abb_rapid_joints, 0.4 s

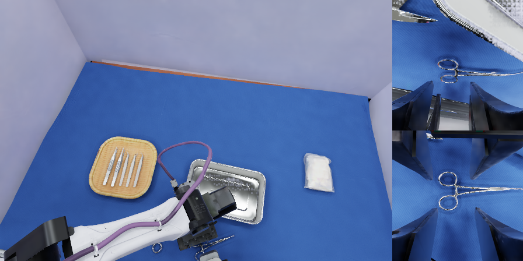R joints 89 82 27 1 49 45, 116 -35 40, 76 37 -54, 45 -89 3, 46. L joints -55 112 77 -56 2 -83, 164 -4 43, -5 -1 -100, 47 -88 -1, 47. Camera 143 -1 749, 45 7 -89, 17 -99 0
T_ROB_R: MoveAbsJ [89.1,82.2,26.9,0.8,49.3,44.5], vmax, fine, tool0;
T_ROB_R: g_MoveTo 46.4;
T_ROB_L: MoveAbsJ [-55.0,111.6,77.5,-56.4,2.2,-83.0], vmax, fine, tool0;
T_ROB_L: g_MoveTo 46.6;

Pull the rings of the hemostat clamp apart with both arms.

T_ROB_R: MoveAbsJ [87.3,86.8,27.4,8.1,47.3,41.5], vmax, fine, tool0;
T_ROB_R: g_MoveTo 45.2;
T_ROB_L: MoveAbsJ [-54.1,112.2,73.6,-51.7,1.9,-82.1], vmax, fine, tool0;
T_ROB_L: g_MoveTo 46.1;
